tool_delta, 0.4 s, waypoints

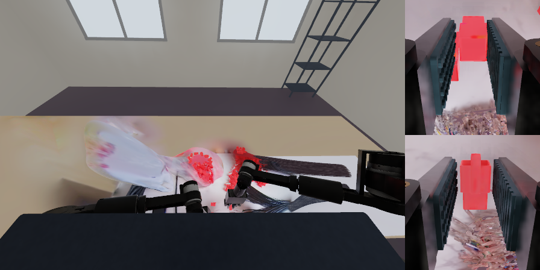R 186 871 248, 1 100 0, 100 -1 -3, 22. L 67 841 136, 25 97 1, -5 1 100, 18. Base. Camera 893, 1 72 70, 100 -2 0

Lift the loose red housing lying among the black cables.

R497498492501500498491 L500500500500500500495 B500500500
